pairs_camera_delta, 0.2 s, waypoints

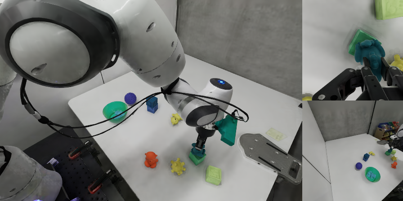R 218 206 679, 1 76 65, -49 57 -66, 23. Camera 737, -2 -73 -68

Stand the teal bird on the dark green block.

position x=+4 y=+8 z=+9 rotation rx=+0.9 ry=+0.1 rz=+0.2 grip=-22
